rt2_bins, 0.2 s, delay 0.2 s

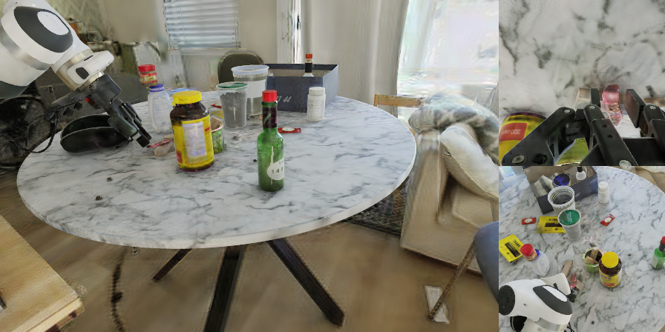R 450 -36 36, 35 -34 -87, 67 74 -2, 33. Camera 85 -659 280, 70 56 -44, 61 -79 -5

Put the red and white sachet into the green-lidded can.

0 129 128 124 128 128 128 161
